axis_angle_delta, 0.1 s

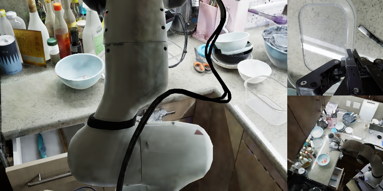R 699 108 115, 14 -11 -98, -69 70 -18, 4. Camera -387 -75 784, 76 14 -63, 18 -98 0

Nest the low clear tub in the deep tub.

position: -3.8 -7.5 4.5; rotation: -0.07 0.80 -0.59 1.6; gripper: 0.0
